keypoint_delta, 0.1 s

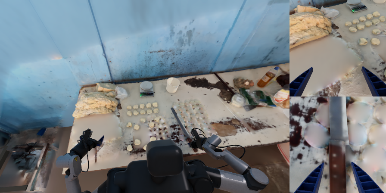R 377 1159 391, -13 91 38, 94 0 34, 57. L -395 976 395, 24 56 80, 95 2 -31, 102. Camera 1181, -2 79 62, 100 3 0

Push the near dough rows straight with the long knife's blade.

R500505502503500502495500499
